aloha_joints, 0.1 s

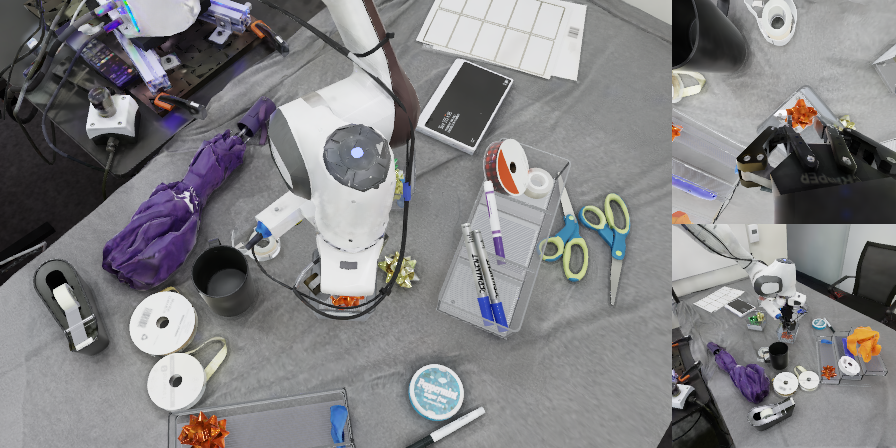R joints -10 44 -7 -99 6 142 -14, 631 -187 52, -2 -1 -100, 14 99 -2, 44. Camera 832 -431 847, -31 34 -89, 75 66 0
[-0.172, 0.766, -0.121, -1.729, 0.109, 2.479, -0.236, 0.50]

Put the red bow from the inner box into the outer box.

[-0.187, 0.764, -0.108, -1.736, 0.120, 2.496, -0.262, 0.83]
